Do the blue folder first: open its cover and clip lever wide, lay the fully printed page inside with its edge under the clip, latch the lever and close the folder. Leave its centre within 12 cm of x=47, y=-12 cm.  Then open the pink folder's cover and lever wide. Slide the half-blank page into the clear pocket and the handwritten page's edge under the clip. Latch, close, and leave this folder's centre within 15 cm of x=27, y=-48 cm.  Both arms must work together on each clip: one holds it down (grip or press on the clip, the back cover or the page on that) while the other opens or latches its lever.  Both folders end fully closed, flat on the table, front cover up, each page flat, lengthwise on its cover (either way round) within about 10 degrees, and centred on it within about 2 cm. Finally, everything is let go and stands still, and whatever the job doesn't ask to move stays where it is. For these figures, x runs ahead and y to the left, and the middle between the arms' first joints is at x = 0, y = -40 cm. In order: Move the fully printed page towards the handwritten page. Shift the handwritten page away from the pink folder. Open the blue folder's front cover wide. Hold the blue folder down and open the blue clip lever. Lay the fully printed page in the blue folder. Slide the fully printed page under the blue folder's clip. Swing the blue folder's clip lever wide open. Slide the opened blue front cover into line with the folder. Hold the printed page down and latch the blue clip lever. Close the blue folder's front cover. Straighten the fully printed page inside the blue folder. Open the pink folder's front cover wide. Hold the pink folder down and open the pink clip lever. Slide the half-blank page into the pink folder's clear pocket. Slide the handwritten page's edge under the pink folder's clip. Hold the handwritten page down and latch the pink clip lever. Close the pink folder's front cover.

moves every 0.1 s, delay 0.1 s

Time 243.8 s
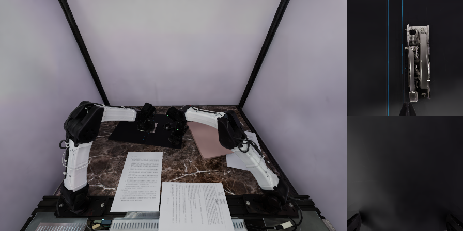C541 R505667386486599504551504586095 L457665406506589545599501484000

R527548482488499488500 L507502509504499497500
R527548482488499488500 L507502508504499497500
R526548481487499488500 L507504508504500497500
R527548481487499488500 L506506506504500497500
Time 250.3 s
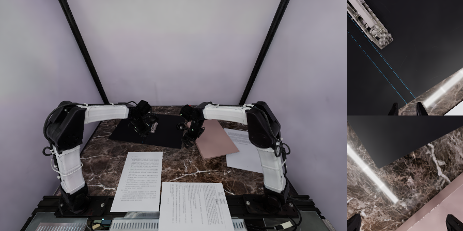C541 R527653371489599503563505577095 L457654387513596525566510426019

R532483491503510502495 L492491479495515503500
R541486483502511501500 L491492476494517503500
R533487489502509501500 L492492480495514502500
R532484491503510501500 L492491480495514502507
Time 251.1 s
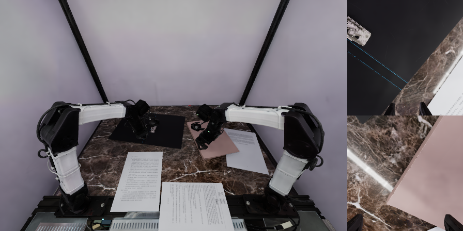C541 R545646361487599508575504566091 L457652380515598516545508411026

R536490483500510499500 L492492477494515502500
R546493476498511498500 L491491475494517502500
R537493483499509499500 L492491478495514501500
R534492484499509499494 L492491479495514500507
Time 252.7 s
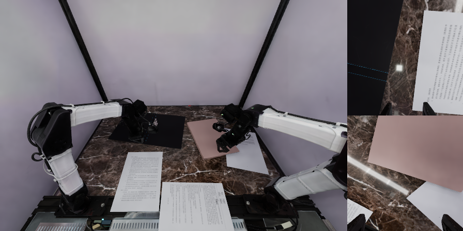C541 R566638350488599512586505550085 L455649369516599503508501400032

R505501498 L493494483495506500500
R502500499 L494495486496504500500
L494495487496503500500
L494495487496502500500
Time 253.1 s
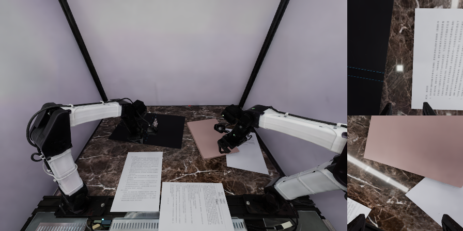C541 R568638349489599510587504549085 L455648367516599501502500400032

L494495488496502500500
L495495490497501500500
L496497493
L497500496
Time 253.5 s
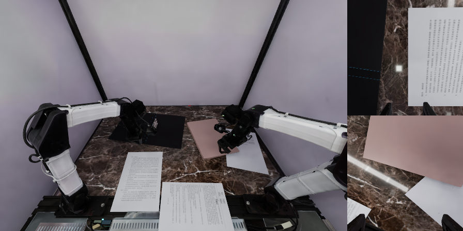C541 R568638349490599510587504549085 L454647365517599498500498400032

L498502499
L499502501
L500501502
L500501502
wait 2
L501516500
L502530500499500500500
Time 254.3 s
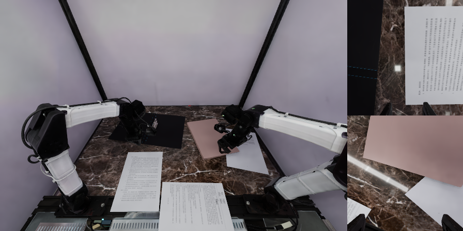C541 R568638349490599510587504549085 L454647364517599497500497400032

L503533500
L506533505
L508531508
L509529507503501498500
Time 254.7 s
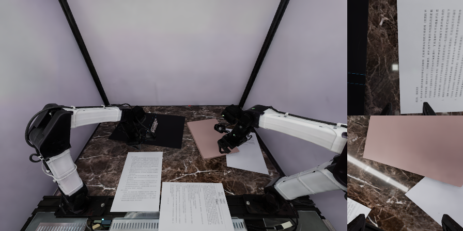C541 R568638349490599510587504549085 L453655362515599495500495400032

L508526506
L508522506
L508518507
L507516506
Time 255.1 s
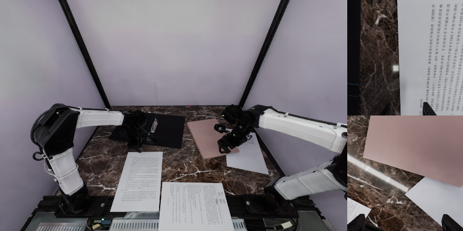C541 R568638349490599510587504549085 L453662362516599496500496400032

L507516504
L506515503
L505516502
L505515502
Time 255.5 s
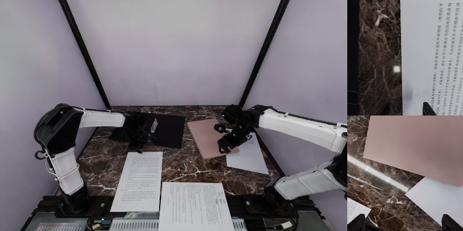C541 R568638349490599510587504549085 L453665363516599497500497400032

L505512502
L505509502
L505506502
L505506501
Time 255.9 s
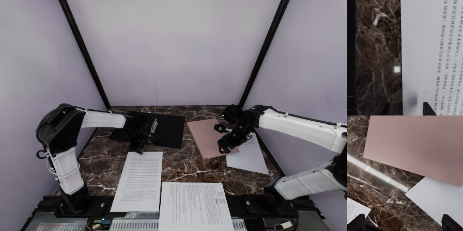C541 R568638349490599510587504549085 L453667363517599497500497400032

L504506501
L504506501
L503505501
L503503501
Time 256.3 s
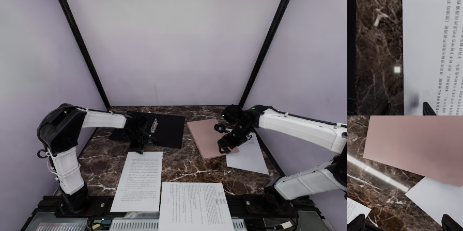C541 R568638349490599510587504549085 L454668363517599497500497400032

L502501501
hold
hold
hold
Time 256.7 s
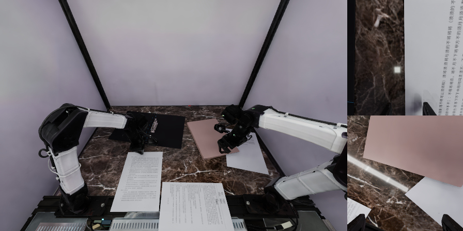C541 R568638349490599510587504549085 L454669364517599497500497400032

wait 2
L501502499
L501504499
L501507499
L500509499
L499510499
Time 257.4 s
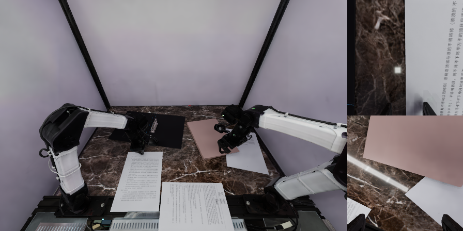C541 R568638349490599510587504549085 L454669364517599498500497400032

L499510499
L499510499
L500500500
hold
L500499500
L500498500
L499497500
L499497500
L499496500
L499495500
L498494499
L498494500
L499494500500500500468
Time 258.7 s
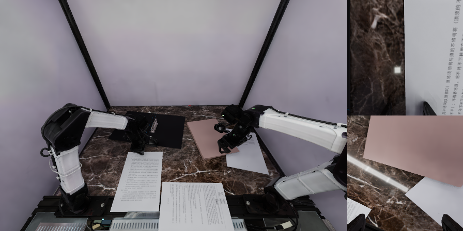C541 R568638349490599510587504549085 L454671364517599497500497400032

L499494500500500500468
L498494501501500500482
L498495500500500501493
L498495500500500500493
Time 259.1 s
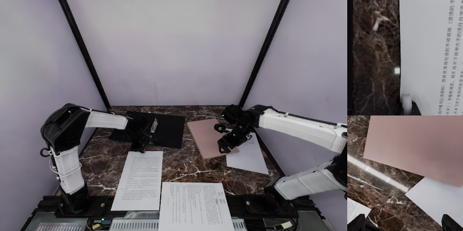C541 R568638349490599510587504549085 L455670364518598497500497400008

L498495501501500500493
L500495502
L500495503
L500496503
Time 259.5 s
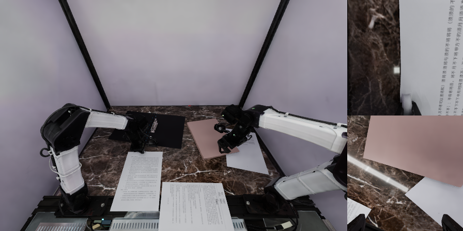C541 R568638349490599510587504549085 L454670363517598496500496400008

L500497503
L500498503
L500499502
hold
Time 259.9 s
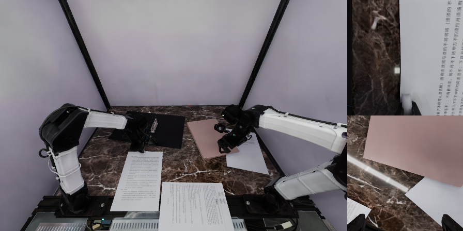C541 R568638349490599510587504549085 L454669363517598497499497400008

hold
L500484503
L501468504
L503453506500501501493
L503446507
L505449509
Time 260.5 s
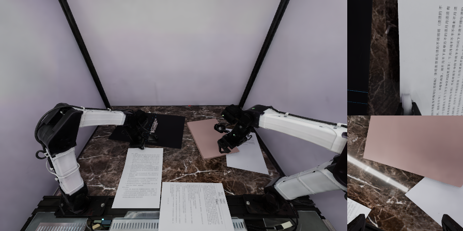C541 R568638349490599510587504549085 L456660366518598499499499400008

L506455508497502503493
L512462514496502504493
L516470519494503504493
L522481521493503505493
